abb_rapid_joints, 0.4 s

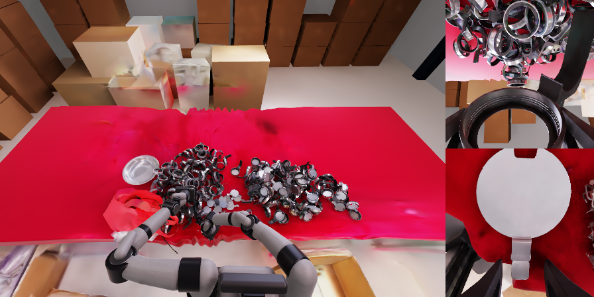R joints -55 -32 -118 -40 113 47 19, 292 164 14, -1 -1 -100, 85 -53 -1, 33. L joints -69 82 -80 -115 -86 -12 -21, 464 302 277, 74 -1 -67, 2 100 0, 72. Camera -41 77 1265, 64 3 -77, 4 -100 0
T_ROB_R: MoveAbsJ [-55.1,-32.2,-118.2,-40.0,113.4,47.2,19.0], vmax, fine, tool0;
T_ROB_R: g_MoveTo 33.4;
T_ROB_L: MoveAbsJ [-69.1,81.7,-80.0,-115.1,-85.7,-12.1,-21.4], vmax, fine, tool0;
T_ROB_L: g_MoveTo 71.7;

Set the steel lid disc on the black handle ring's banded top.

T_ROB_R: MoveAbsJ [-54.8,-32.3,-118.3,-39.6,113.4,47.3,19.0], vmax, fine, tool0;
T_ROB_R: g_MoveTo 8.3;
T_ROB_L: g_MoveTo 30.8;
